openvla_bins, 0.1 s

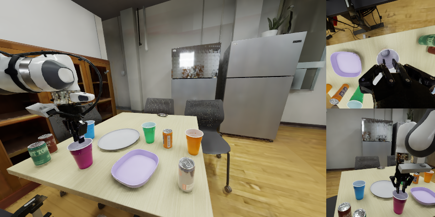R -376 138 462, 2 97 26, -92 -8 39, 30. Camera 388, -3 -96 -27

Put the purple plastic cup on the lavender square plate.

128 130 129 128 128 128 90
